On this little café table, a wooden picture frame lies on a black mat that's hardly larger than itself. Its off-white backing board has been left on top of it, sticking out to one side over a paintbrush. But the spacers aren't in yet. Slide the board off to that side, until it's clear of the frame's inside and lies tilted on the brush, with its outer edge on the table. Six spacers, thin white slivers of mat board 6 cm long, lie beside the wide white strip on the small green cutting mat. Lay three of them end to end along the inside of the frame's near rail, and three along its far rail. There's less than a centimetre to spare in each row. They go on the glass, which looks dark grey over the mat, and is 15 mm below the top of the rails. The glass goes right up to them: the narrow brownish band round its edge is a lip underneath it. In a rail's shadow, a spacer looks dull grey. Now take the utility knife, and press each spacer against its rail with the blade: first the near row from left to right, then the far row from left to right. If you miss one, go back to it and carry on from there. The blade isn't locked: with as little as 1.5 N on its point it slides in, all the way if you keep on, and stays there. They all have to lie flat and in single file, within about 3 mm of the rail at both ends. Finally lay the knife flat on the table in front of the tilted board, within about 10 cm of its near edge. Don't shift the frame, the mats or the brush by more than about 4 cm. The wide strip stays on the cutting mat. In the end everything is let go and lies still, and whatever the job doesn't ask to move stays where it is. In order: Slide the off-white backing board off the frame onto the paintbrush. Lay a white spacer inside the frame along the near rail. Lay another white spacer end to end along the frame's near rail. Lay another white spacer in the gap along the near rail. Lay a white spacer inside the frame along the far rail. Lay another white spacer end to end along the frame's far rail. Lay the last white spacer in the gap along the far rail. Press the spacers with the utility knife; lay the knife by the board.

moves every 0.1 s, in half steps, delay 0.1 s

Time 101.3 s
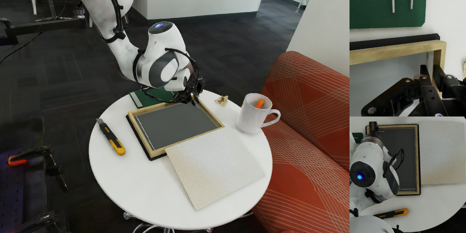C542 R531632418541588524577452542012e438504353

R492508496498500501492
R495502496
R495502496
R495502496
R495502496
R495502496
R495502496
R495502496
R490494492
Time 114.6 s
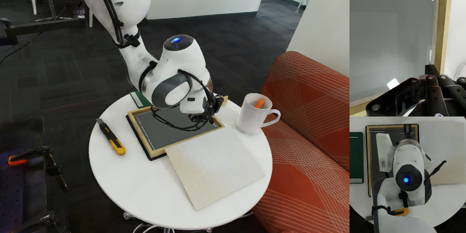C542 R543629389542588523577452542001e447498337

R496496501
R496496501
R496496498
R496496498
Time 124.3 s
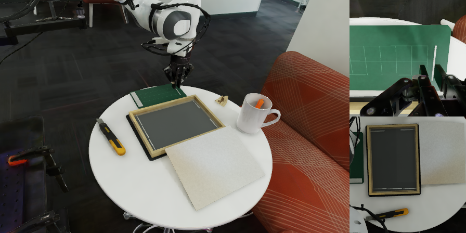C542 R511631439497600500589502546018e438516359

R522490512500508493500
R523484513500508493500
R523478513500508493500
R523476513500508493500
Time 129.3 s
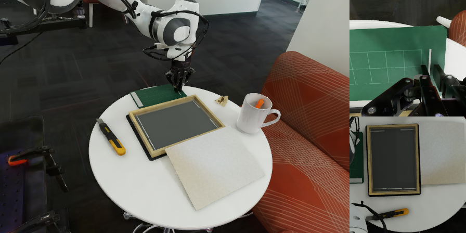C542 R514635440501600500590499543005e438521360

R498502497500500500495
R498502497
R498502497
R498502497
R498502497
R498502497
R498502497
R498502497
R498490497
R498480497
R499462496502500496499
R499442496503500493499
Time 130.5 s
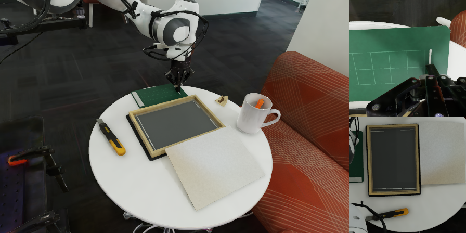C542 R514635441501600501590498543001e438520360

R507422474506498484499
R514404452509498477499
R522414421508496473499
R525432395507496474499
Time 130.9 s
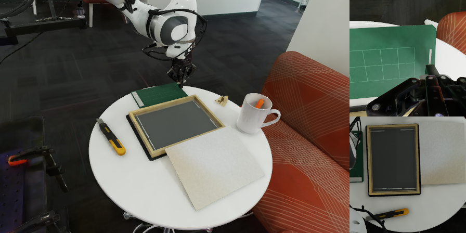C542 R518630441510599507590488543001e437514359

R522452388505496478499
R521464383506494480499
R525468385506492480499
R527466391506492480499
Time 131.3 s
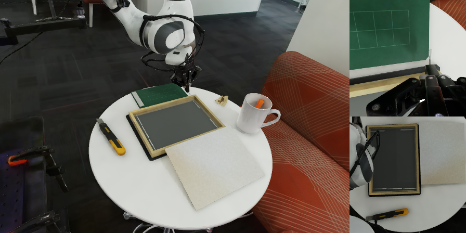C542 R524627426524596514587473541001e436502354

R529464395506492480499
R531464398506492480499
R530464404506492480499
R519466427503492486499
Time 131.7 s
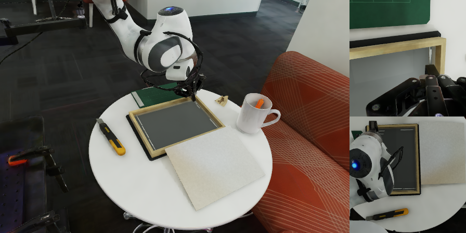C542 R529627415533593518584462540001e437498350

R519474442501492487499
R522478454501492490499
R524480460501492490499
R525484462501492490499
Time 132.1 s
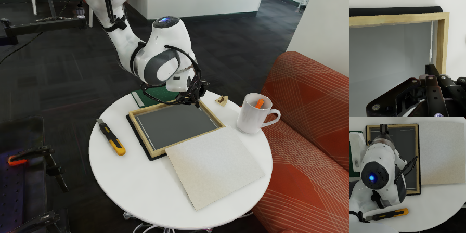C542 R532627407538590521581456540001e438496347

R524486467499494491499
R519486478498494494499
R517490489498494497499
R518494495498494497499
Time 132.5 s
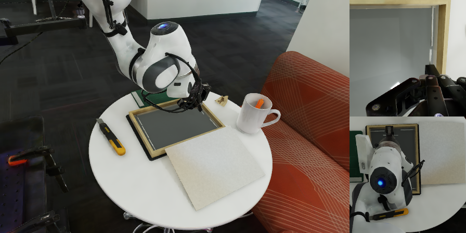C542 R534628402541588523579453539001e440496346

R521500498498494497499
R523504499498494497499
R524504501496494498499
R527498501498494497499
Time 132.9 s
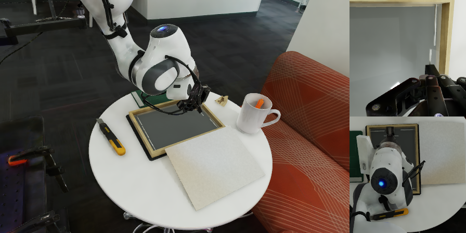C542 R534630402541588523579453539001e440497346

R527492504498494497499
R527488504498494497499
R526488502498494497499
R524488503498494497499
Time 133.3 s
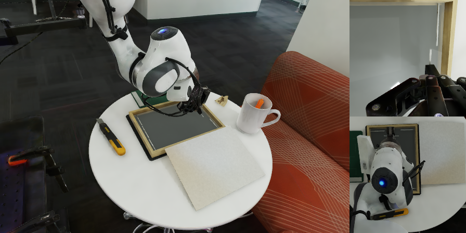C542 R534630402541588523579453539001e441498346

R524488503498494497499
R520490501497494499499
R513494501
R504500499
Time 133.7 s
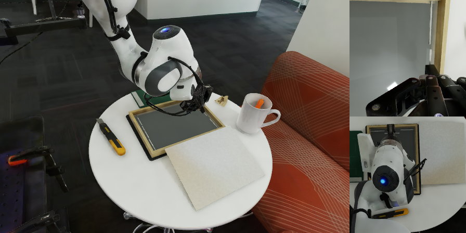C542 R537629403542587524577452541001e441498345

hold
R496502501
R496502501
hold
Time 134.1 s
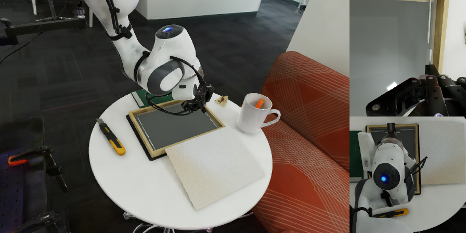C542 R537629403541588523577453542001e442499345

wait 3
R502504499
R504508502
R507512503
R509516503
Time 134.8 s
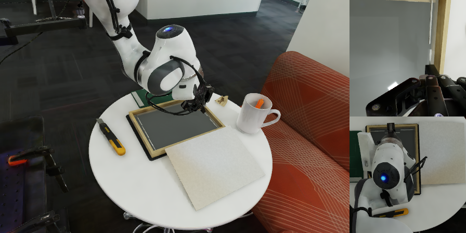C542 R537630403541588523578453543001e442499345

R509516503
R509514503
R508512502
R507508503
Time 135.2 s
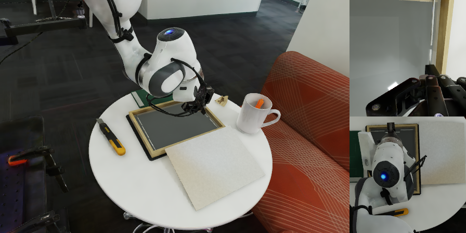C542 R538632403541588523577453543001e443501346

R507508503
R507506503
R506506501
R506506501
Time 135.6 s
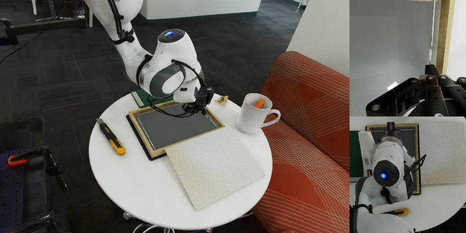C542 R538632403541588523577453543001e443502346

R506506501
R506506501
R504504502
R503504501
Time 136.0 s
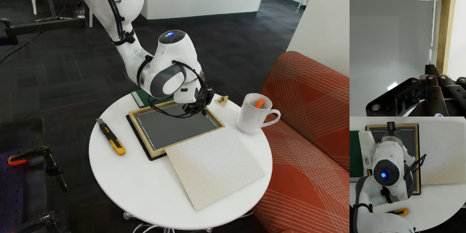C542 R539633403541588523577453543001e443502346

hold
hold
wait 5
R500500500502500499514
hold
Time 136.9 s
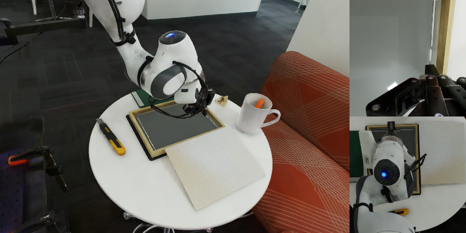C542 R539633404541588523577453543003e444503346

hold
R493506497500500500492
R493508497500500500489
R493508497500500500492
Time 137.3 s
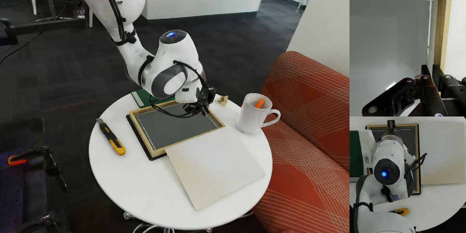C542 R540633404541588523577453542004e444503346

R496502498
R496502498
R496502498
R496502498
R496502498
R496502498
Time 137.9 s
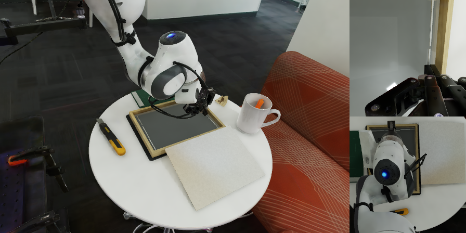C542 R540633404542588523577452542004e444503346

R496502498
R489492495
R482482490
R478466488496500505496
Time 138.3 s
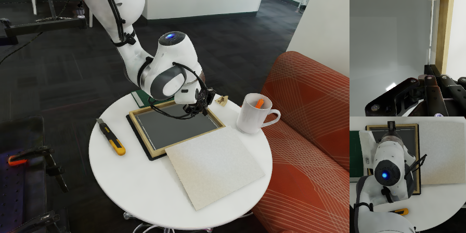C542 R540633404542588524577452542004e444503346

R474448486493500507514
R456418481487500516538
R440390475480502525538
R415370462476502533529
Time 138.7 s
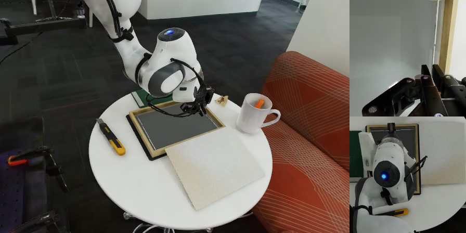C542 R536630402538590521579456544016e441498345

R393362453474502534520
R413390459480500525511
R404396453480500525500
R399400444478500529500
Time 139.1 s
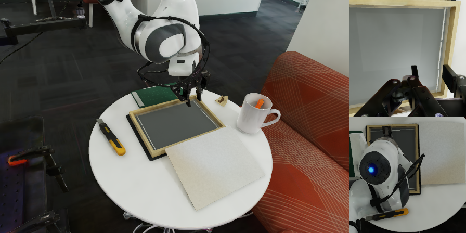C542 R523614398523597510584475548041e432483339

R386398439474502534500
R380390438473502535500
R383402443482500531500
R394418448494498528500
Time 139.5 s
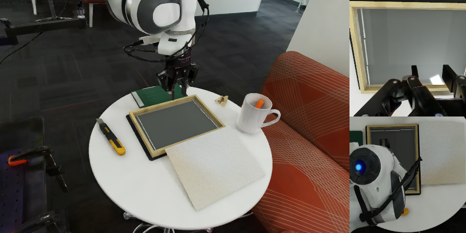C542 R507604390505600497587497550041e424474334

R425440458500500519500
R429456458514498517500
R426462457529496519500
R419468453539494522500
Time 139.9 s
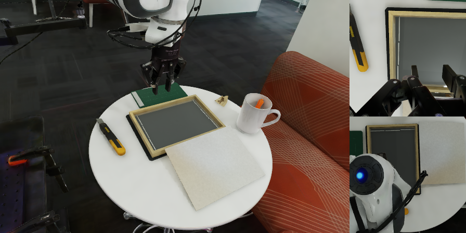C542 R496600387494600500586505551041e419468329

R418470448545494521500
R418472448546494520500
R416478452545494518500
R442476466533496510500
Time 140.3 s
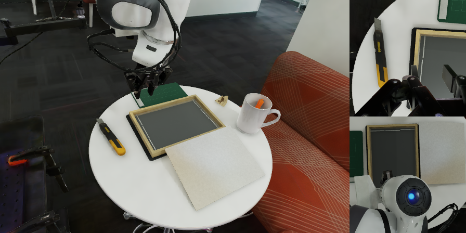C542 R482600381479595522583505555041e415464322

R439478469532496512500
R431478471535494517500
R447476477528496513500
R446478473530496516500
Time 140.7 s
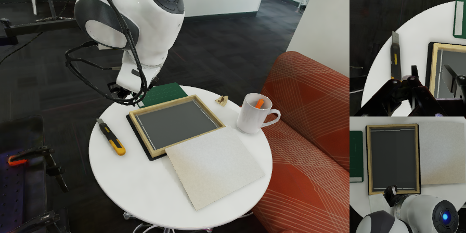C542 R471602375470587539581502558041e413462317

R439478473535494520500
R437494474539494522500
R444508472536494522500
R465536480524496515500
